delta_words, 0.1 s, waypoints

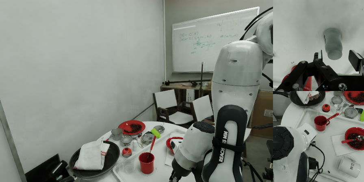R 117 558 475, -31 93 20, -53 1 -85, 50. Camera 647, -2 24 97, 100 6 0

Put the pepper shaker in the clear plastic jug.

R left 6 down 11 away 4 tipleft 1 close 1
